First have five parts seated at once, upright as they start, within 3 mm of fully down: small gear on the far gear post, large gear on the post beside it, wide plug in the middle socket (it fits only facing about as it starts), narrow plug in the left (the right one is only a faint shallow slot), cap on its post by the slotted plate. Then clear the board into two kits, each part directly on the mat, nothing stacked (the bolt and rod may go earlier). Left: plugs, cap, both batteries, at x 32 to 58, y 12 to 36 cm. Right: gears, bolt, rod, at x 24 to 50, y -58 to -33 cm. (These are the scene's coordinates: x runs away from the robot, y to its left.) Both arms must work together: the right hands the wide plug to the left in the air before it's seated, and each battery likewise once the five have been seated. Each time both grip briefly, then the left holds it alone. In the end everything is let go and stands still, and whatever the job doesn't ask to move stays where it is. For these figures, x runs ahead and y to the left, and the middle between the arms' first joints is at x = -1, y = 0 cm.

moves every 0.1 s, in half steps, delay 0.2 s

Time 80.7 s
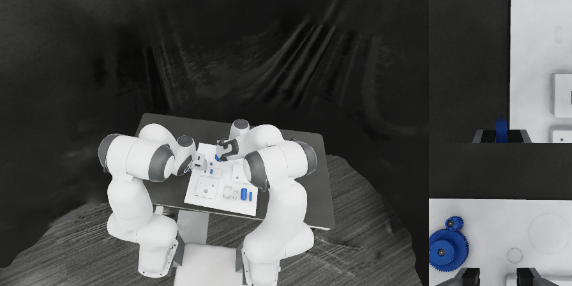C558 R531786410497600502598503483031e552656327 L468792384499600500598501482008e448648328

R456546551497504494500 L482542481
R483544530497504494500 L494538487
R501524516497504494500 L498526490
R508506511499504494500 L499514494
R508490509501504494500 L500504498
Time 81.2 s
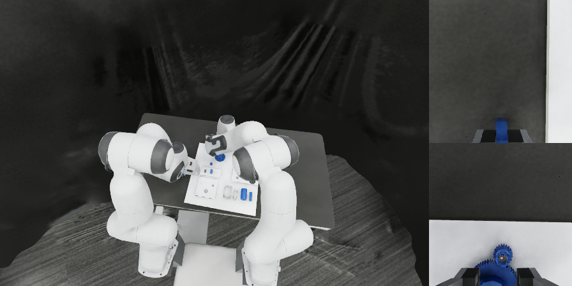C558 R520795418497600500598503483031e546664336 L462799381499600500598500482008e447650332

R508484509501504494500
R509484506501504494500
R509486506501504494500
R509488504501502494500
R508488501
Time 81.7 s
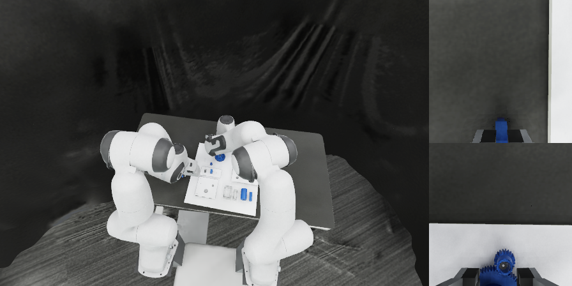C558 R519795419497600500598503481031e546666337 L462800381500600500598500482008e447651334

R506490497
R501492496
R499494496
R499496496
R501498496
